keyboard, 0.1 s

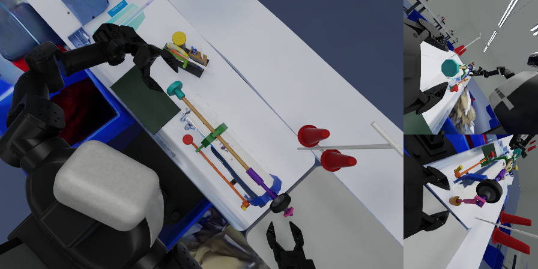R 300 951 -271, -1 69 72, 100 0 0, 66. L -110 864 242, 68 -1 -73, -60 56 -56, 92. Camera 1104, 0 100 7, 100 0 0

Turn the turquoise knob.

L> d2 s1
